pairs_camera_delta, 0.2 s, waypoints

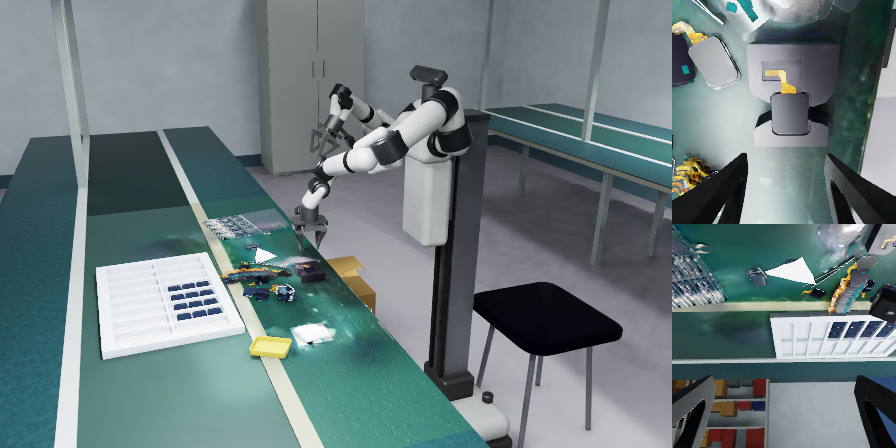R -64 -242 2088, -52 85 10, 34 31 -89, 89. L -83 69 1921, -2 94 34, 95 -8 29, 48. Camera 829, 0 -94 -34

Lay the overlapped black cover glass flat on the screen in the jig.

L: position x=+3 y=-4 z=-1 rotation rx=+0.2 ry=+0.1 rz=-1.0 grip=+1
